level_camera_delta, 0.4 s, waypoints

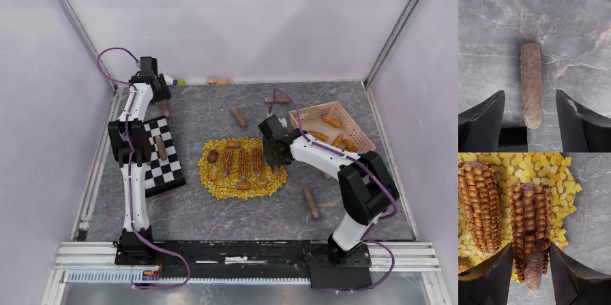R 128 891 464, -2 90 44, 100 -1 6, 38. L -323 898 772, -13 80 58, 94 -8 33, 51. Camera 959, -3 87 49, 100 4 0

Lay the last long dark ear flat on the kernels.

R493511510504507502481 L500500500500500500501
